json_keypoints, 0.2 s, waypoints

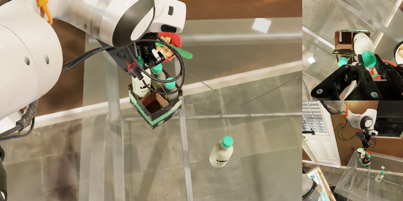R 581 -67 243, -3 0 -100, 46 89 -2, 25. Camera 146 -296 1076, 38 18 -91, 43 -90 0
{"arm": {"points": [584.6, -66.9, 363.2, 570.3, -87.5, 243.7, 591.0, -47.1, 242.9]}}

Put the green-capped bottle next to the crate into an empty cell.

{"arm": {"points": [578.9, -68.8, 306.8, 573.7, -78.0, 186.9, 582.7, -60.1, 186.8]}}
